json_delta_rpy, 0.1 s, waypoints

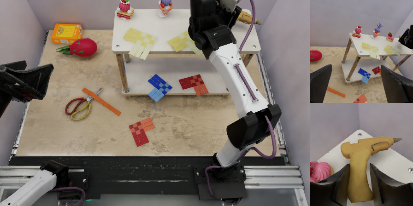R 426 -319 405, 64 -75 -17, -76 -65 -2, 35. L 176 222 521, 93 -36 9, -37 -86 34, 86. Camera -159 -32 956, 46 -4 -89, -6 -100 1

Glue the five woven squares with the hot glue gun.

{"right": {"position": {"x": -3.1, "y": -1.0, "z": -1.6}, "rotation": {"roll": 0.1, "pitch": 1.0, "yaw": 0.0}, "grip": 0.00}, "left": {"position": {"x": -0.2, "y": 0.0, "z": 0.3}, "rotation": {"roll": 0.0, "pitch": -0.1, "yaw": 0.0}}}
